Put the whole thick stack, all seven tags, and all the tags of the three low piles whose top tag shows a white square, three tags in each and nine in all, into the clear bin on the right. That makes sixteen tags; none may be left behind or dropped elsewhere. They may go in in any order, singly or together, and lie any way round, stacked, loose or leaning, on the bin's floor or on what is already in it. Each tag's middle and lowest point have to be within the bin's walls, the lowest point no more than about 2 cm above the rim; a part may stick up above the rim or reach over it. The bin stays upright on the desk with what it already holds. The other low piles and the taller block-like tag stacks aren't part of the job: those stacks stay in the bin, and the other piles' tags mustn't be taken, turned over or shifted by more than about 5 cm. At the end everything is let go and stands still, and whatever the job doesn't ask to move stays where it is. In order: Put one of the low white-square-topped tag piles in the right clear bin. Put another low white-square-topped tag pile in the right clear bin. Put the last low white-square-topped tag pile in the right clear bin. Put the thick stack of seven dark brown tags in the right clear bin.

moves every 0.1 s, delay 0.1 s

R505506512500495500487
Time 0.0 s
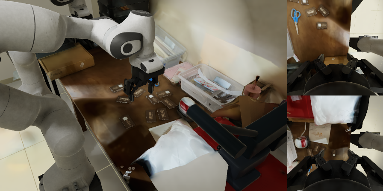C541 R498648420499600496418497443085e402561355 L413649545497600497418496443085e317561481

R510512524500491500487
R514518535500486501490
R516523542500484502500
R517525546499483503500
R514520536499486503500
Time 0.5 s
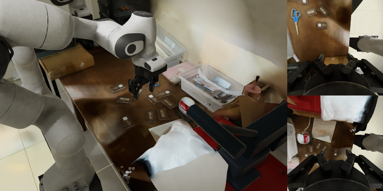C541 R501652428501600497425499434072e409558358 L413649545497600497418496443085e317561481

R514519537499486503500
R515519539500485502500
R517520543500484502500
R513516535500487502500
R513518536500487503500
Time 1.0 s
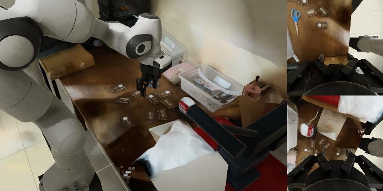C541 R507659441501600497438498422072e422555368 L413649545497600497418496443085e317561481

R515519538500485502500
R516521543500483502500
R512518536500487502500
R513520537500487502500
R515521539500486502500
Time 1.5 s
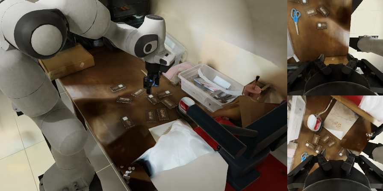C541 R511664453501600497451498413072e433554377 L413649545497600497418496443085e317561481

R517522543500483502500
R514519535500487502500
R514520537500486502500
R515521539500485502500
R517522543500483502500
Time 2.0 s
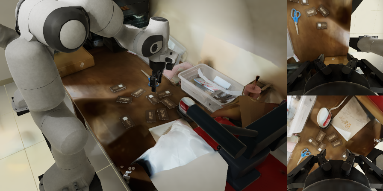C541 R516670465500600498466498406072e443556387 L413649545497600497418496443085e317561481

R514519535500487501500
R515521537499487501500
R516522539499485501500
R519523543499483501500
R516519535499486500500
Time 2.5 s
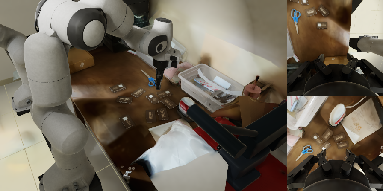C541 R521676478499600499482499402072e452560397 L413649545497600497418496443085e317561481

R517521536499486500500
R518522537499485500500
R520524542499483500500
R517520534499486500500
R517522535499486500500
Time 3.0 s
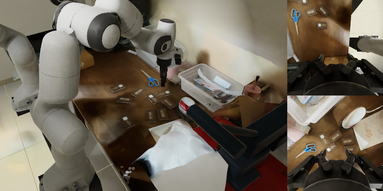C541 R526682490499600499499499400072e460567406 L413649545497600497418496443085e317561481

R517524537499485500500
R519525541499483500500
R515521533499486500500
R514527531498486500500
R514533529498485501500
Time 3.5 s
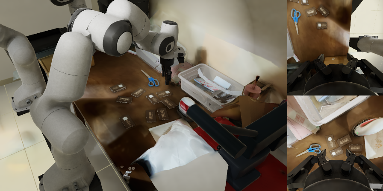C541 R531689503500600501515501401072e467575415 L413649545497600497418496443085e317561481

R514536529498484501500
R511532524498486501500
R509532518498489500500
R507529512498491500500
R505526509498492500500
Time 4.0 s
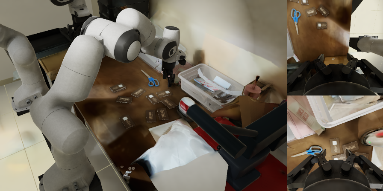C541 R534700510499600501529501404072e473585422 L413649545497600497418496443085e317561481

R504523508499493500500
R504520508499494500500
R504517507500495499500
R504515507500495499500
R503515506500496499500
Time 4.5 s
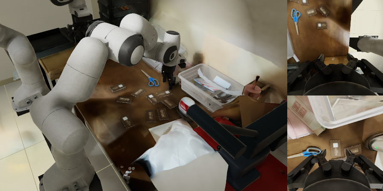C541 R535706512499600500534500406072e476590424 L413649545497600497418496443085e317561481

R502514505499496499500
R502514505499496499500
R502512505499496499500
R502509505500497499500
R502507504
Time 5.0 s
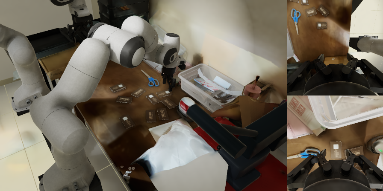C541 R535710513499600499536500407072e476592425 L413649545497600497418496443085e317561481

R502505503
R502504503
R501504503
R501504502
R500504502
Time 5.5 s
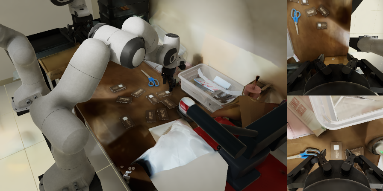C541 R536710513500600500537500407072e477593426 L413649545497600497418496443085e317561481

R500503501
hold
hold
hold
hold
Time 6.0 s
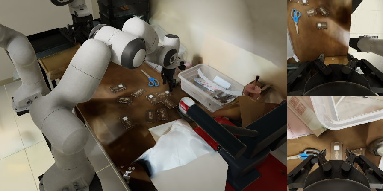C541 R536712514500600500538500408072e477594426 L413649545497600497418496443085e317561481

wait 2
R500507498
R500513497500499501500
R500518496
R500516496
R501515497
R502512498
R502510498
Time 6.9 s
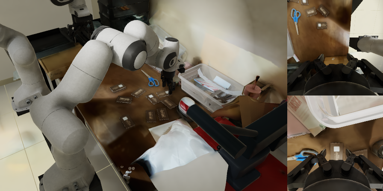C541 R535716513499600499539500408072e478596427 L413649545497600497418496443085e317561481

R502510498
R502510498
R502511498
R503509498
R503506499
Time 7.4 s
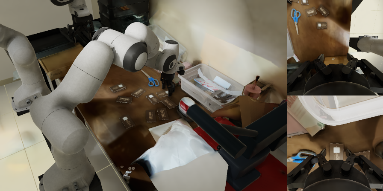C541 R535720513499600499539500408072e479597427 L413649545497600497418496443085e317561481

R503503499
R503501499
R503501499
R503501499
R503501499
R502501499
R502501499
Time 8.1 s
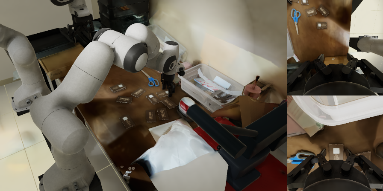C541 R536721513499600500539500408072e479598428 L413649545497600497418496443085e317561481

hold
hold
hold
R500501500500499499460
R500501500500499499460
R500501500499500500460
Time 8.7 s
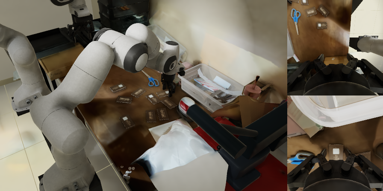C541 R536720513499600500539500408065e479598428 L413649545497600497418496443085e317561481

R498504498499500500460
R497506498499500501460
R496507498499500501460
R496507498499500501460
R496507498499500501460
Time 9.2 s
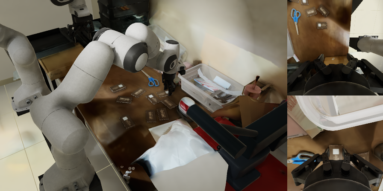C541 R537719513500600500540500408046e479597427 L413649545497600497418496443085e317561481

R496507498
R496507498
R496507498
R496507498
R496507498
R496507498
R496507498
R496507498
R496507498
R496507498
R496507498
R496507498
R496498498
R495489497
R495466497
R494444496
R493423495500500499490
R491409494501500498490
R488428492
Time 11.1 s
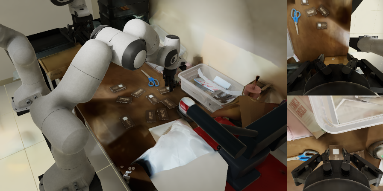C541 R538709514502600501540500408046e477593426 L413649545497600497418496443085e317561481

R490431487501501499490
R493434484502501499490
R512440481502501498490
R528443478503501498490
R537459478503501498490
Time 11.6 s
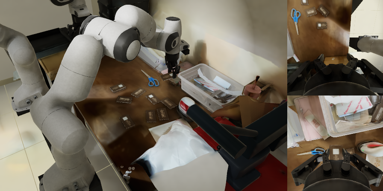C541 R542686514508600505540501408046e473583420 L413649545497600497418496443085e317561481

R541474480502500498490
R541485485502500499490
R541492490502500499490
R543495495503500499490
R545497498503500498490
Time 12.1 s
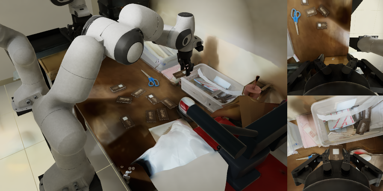C541 R559678507513599508540502408046e476582415 L413649545497600497418496443085e317561481

R546497499504500498490
R548496499504500497490
R549495500504500497490
R549497500504500497490
R549500501504500497490
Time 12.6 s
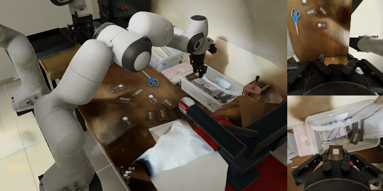C541 R577679503517598510540503408046e483589416 L413649545497600497418496443085e317561481

R545502502504500497490
R534501503504500498490
R525506505504500499490
R517508507503500499490
R512509507503500499490
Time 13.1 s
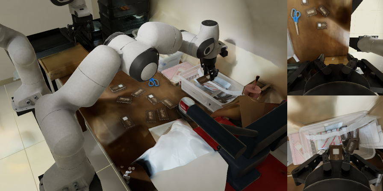C541 R591682501521597513540504408046e489598416 L413649545497600497418496443085e317561481

R510508507503500499490
R509506505
R508503504
R507501503
R507500504
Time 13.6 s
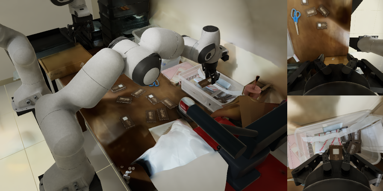C541 R594688502522597514540504408046e491603417 L413649545497600497418496443085e317561481

R507499504503500499490
R506499504
R505497503
R503495503
R502492503
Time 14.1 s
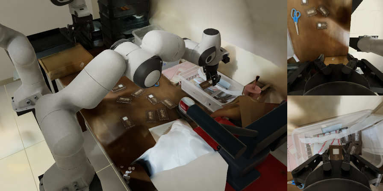C541 R596691502522596515540505409046e492605418 L413649545497600497418496443085e317561481

R501491504
R501491504
R500492504
R500493503
R498495502
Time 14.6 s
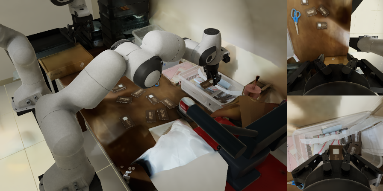C541 R597690502523596516540505409046e492605418 L413649545497600497418496443085e317561481

R497497502
R497498501
R497499500
R498499500
R498499499
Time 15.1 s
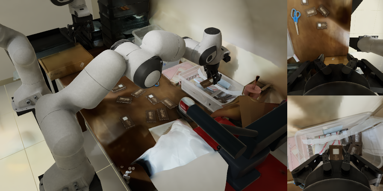C541 R597689503523596517540507409046e492605418 L413649545497600497418496443085e317561481

R498499499
R498499499
R498499499
R499499498
R499499498
R499499498
R499499498
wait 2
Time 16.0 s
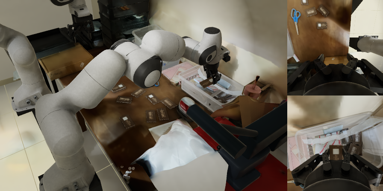C541 R596689503522596517540507409046e492605418 L413649545497600497418496443085e317561481

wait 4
R500504500
R501507501
R502508501
R503510503
R504512504
R505513505
R506514505
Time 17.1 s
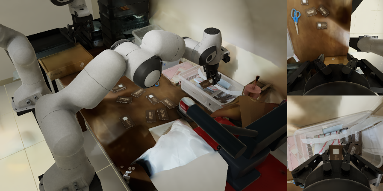C541 R596690502522596516540506409046e492605418 L413649545497600497418496443085e317561481

R508514506
R509513507
R510513508
R510513508
R510512508
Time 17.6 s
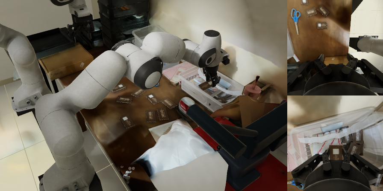C541 R596693502521597515540506409046e493607418 L413649545497600497418496443085e317561481

R510513508
R511513508
R511513508
R511513508
R510514508
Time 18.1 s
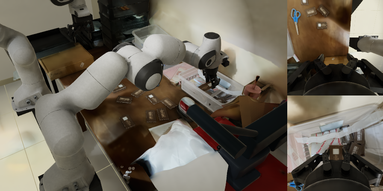C541 R596696502520597515540506408046e493609419 L413649545497600497418496443085e317561481

R510513508
R510513509502500498490
R511513509502500497490
R511513509502500497490
R511513508502500497490
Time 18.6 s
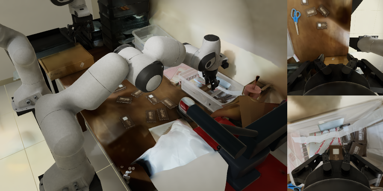C541 R596699502520597514540505408046e494611419 L413649545497600497418496443085e317561481

R511514508502500497490
R511513508503500497490
R511514508503500497490
R511514508503500497490
R500500500500500500490
